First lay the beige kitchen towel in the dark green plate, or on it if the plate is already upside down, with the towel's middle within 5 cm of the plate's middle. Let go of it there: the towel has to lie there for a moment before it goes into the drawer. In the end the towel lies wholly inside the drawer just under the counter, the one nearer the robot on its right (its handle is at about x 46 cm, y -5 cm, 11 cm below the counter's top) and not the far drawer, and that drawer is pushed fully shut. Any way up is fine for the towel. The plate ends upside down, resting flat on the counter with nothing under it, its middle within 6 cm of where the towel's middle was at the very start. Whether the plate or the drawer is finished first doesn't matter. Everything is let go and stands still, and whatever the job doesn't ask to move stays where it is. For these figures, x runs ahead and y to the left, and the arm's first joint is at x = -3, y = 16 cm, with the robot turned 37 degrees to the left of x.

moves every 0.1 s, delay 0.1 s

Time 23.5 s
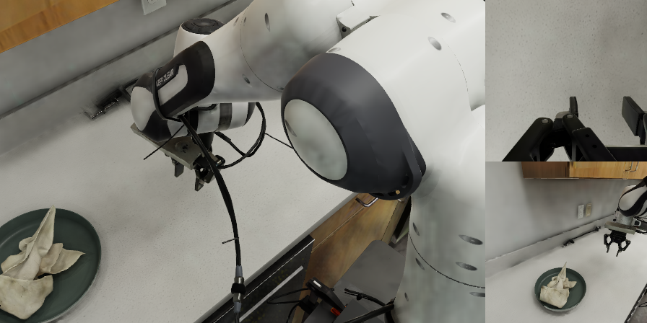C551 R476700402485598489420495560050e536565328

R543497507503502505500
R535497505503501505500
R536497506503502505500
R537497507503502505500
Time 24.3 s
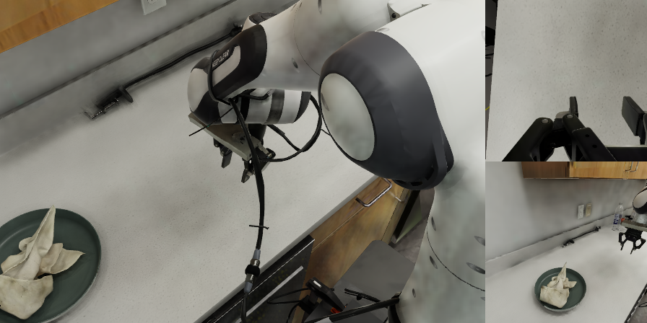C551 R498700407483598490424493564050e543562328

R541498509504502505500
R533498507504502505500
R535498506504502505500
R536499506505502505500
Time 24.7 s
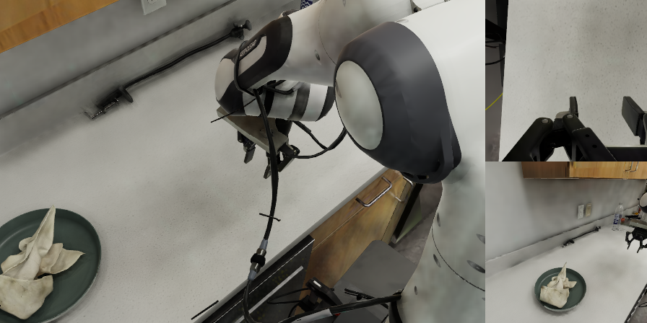C551 R510700411481598491426492566050e547561328

R541500508505502505500
R533500505505502504500
R535500505505502505500
R536501505506502505500
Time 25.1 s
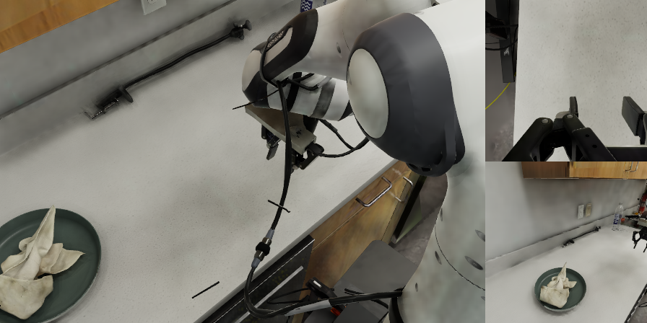C551 R522701413479597493428489568050e550561328

R541502507507502506500
R533502505507502505500
R535503504507502505500
R537504504508502505500
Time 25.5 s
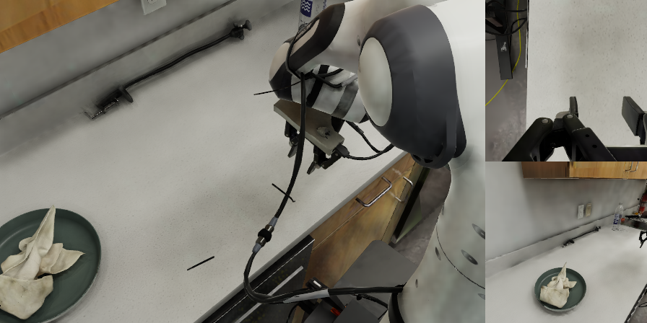C551 R533702415475597496430485570050e553561329

R542506505508502505500
R535505503507502504500
R537507503508502504500
R539510503509502504500
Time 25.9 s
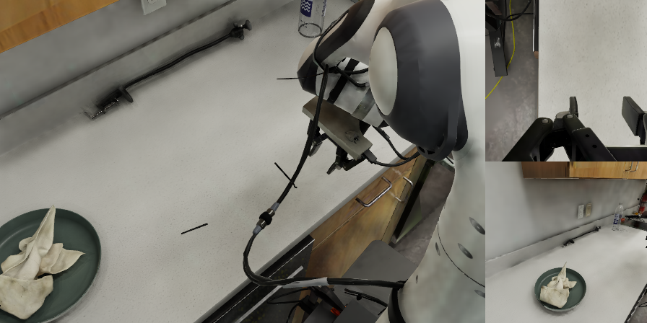C551 R544703416470595500433479571050e555561330

R545513504510503505500
R538512502508502503500
R541514502509502503500
R541515501509502503500
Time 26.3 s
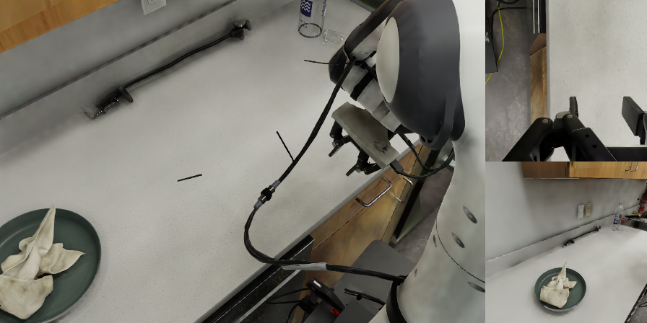C551 R553705417465593506436471571050e557561331

R546517501510502504500
R539514500508502503500
R540515500508502503500
R540514501509502505500
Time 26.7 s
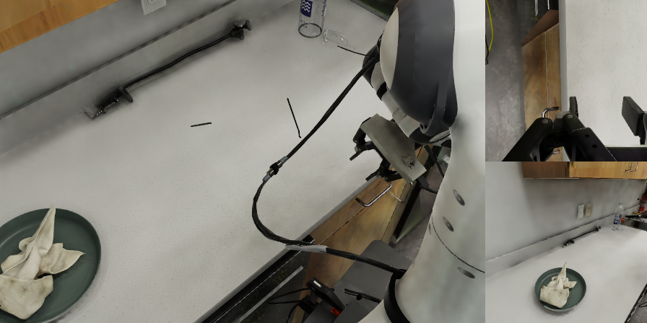C551 R566709417461591515440462570050e559563335

R545516503510502506500
R538514503508502504500
R539519504509502504500
R537523505510502503500
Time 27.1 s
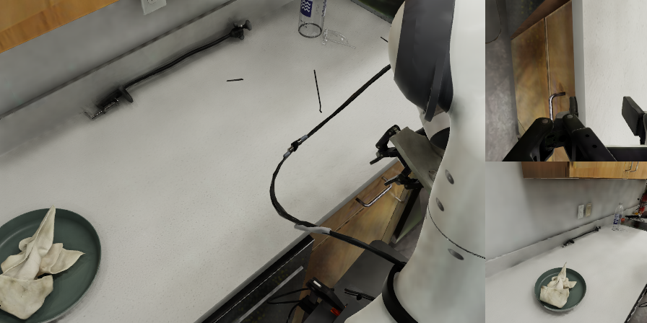C551 R577712417456587523444453569050e562566340

R539528505511502504500
R539536505512503503500
R538542505513503502500
R533545505513503501500
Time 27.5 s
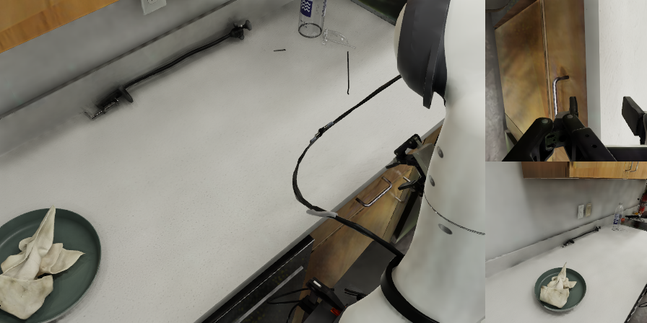C551 R586718419452581534449443564050e566570348

R524538504509502500500
R520535504508502499500
R516531505508502498500
R514528504508502498500
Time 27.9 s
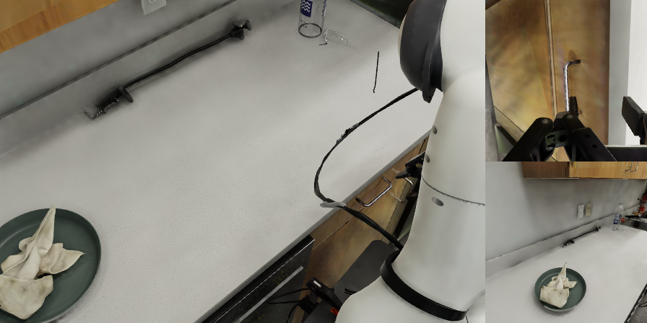C551 R592727419450576542452436560050e570578356

R514526501506502498500
R514523499505502498500
R513519499505502498500
R511517499504502498500
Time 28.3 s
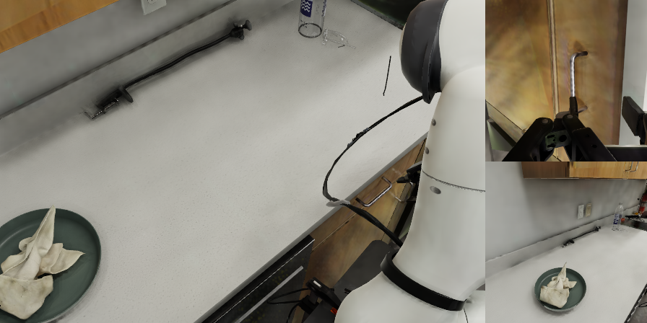C551 R595733421450573547453432556050e573584362

R510515498504502498500
R510515498504502498500
R510515497504502498500
R509513496503502497500
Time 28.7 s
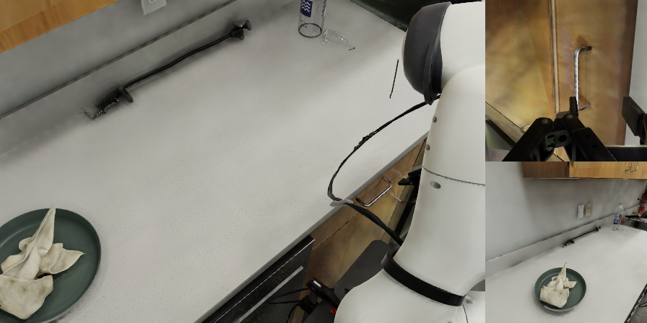C551 R596736422450571550454429554050e575586364

R508511496502502497500
R507508496501502497500
R506506496501501497500
R506506495501501497500
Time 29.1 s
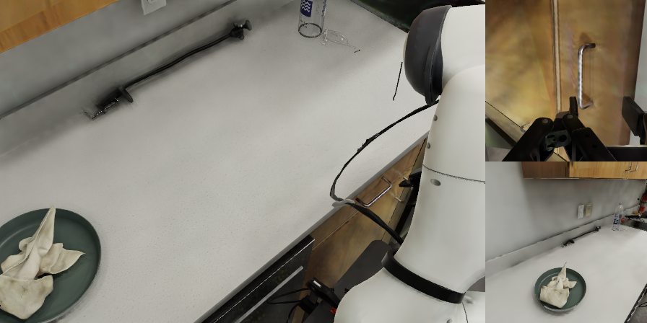C551 R597738422450570551454429553050e576588365

R506506495501501497500
R505506494
R503505495
R502503495
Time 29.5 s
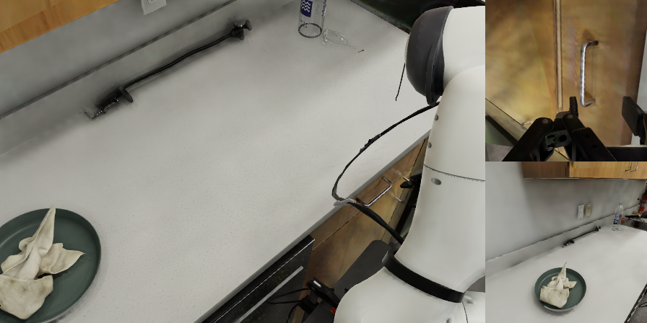C551 R598739422451570553453428552050e576589365

R501501497
R500499498
R499498499
R499498499
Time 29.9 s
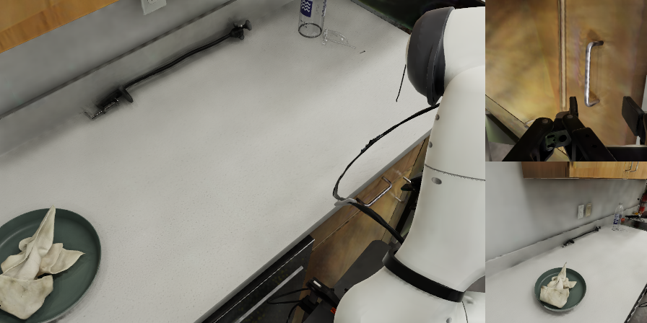C551 R599740421452570552453429552050e577589365

R499497499
R499497500
R499496500
R499497500
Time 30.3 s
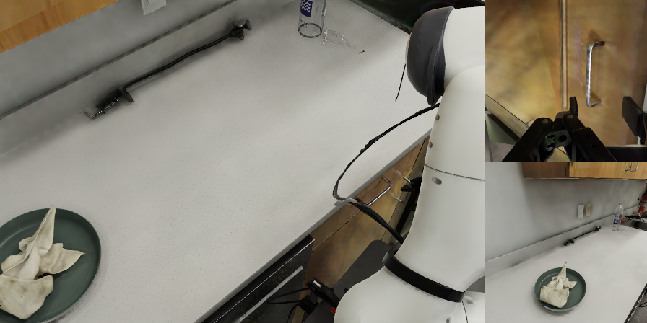C551 R599740421453571552453429553050e577589365

R499498500
hold
hold
hold
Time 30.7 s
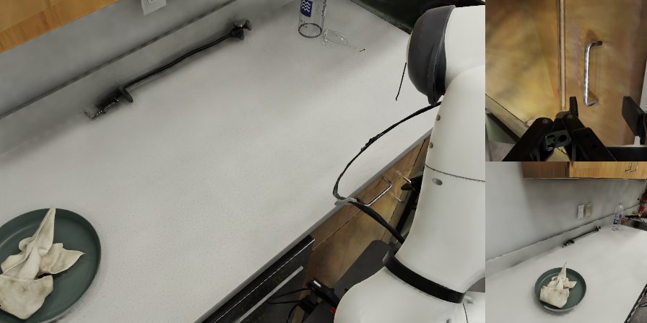C551 R599739421453571553453429552050e577588365

hold
R496507505499500500485
R493513509499500500485
R487523516499501500489
R484532521
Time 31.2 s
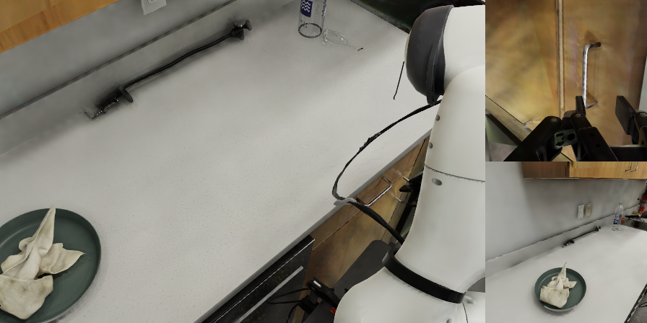C551 R597739422453571553453429553036e576589365

R483538524
R486540523
R490537521
R497529515
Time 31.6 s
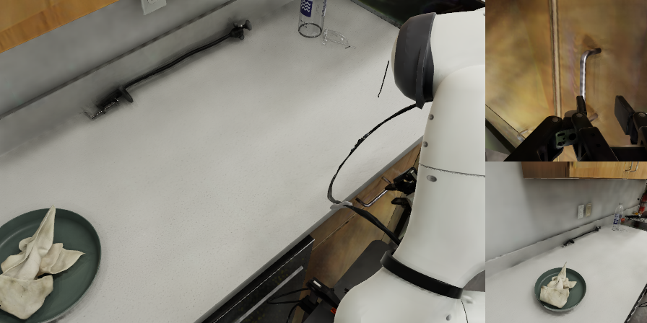C551 R591745427453571553454429553036e574593369

R499525514
R500522513
R499520512
R499519511
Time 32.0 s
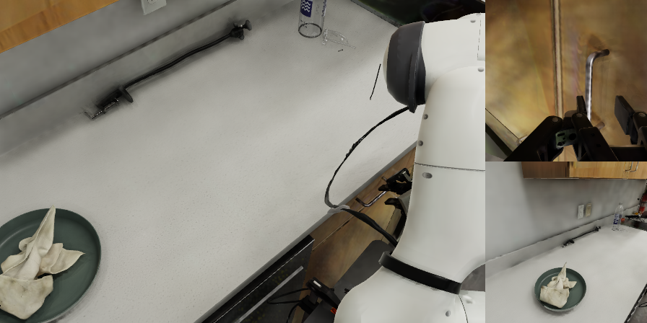C551 R589751430453571553454429553036e573598372

R498519510
R499519510
R498518510
R499518509
